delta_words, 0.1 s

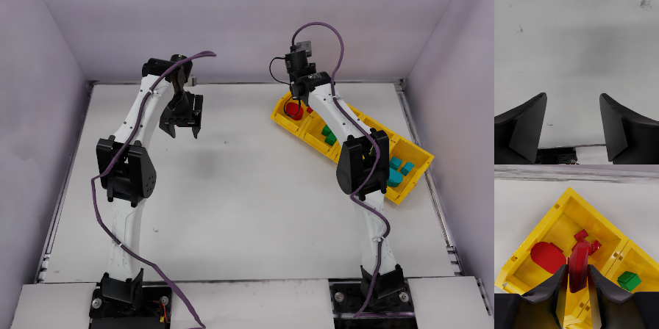R 192 818 750, 22 62 75, 96 -26 -7, 20. L -173 818 586, 4 98 19, 100 -4 -4, 60. Camera 952, 1 86 51, 100 -1 0

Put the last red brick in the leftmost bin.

R right 7 up 7 away 3 tipaway 1 cw 1 close 20 L right 0 open 1
